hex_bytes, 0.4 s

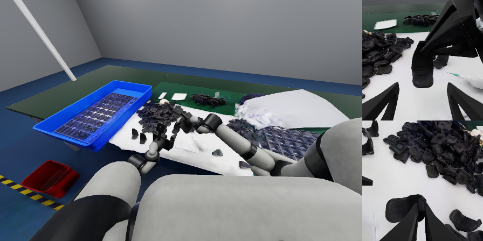R -13 459 433, -59 63 49, 49 -20 85, 8. L -56 470 372, 46 28 84, 88 0 -48, 61. Base. Camera 595, 0 70 71, 100 0 0

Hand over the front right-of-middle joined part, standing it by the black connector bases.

8098067FE7F78057FCFFF7CA84E8918047C48044C6801800803
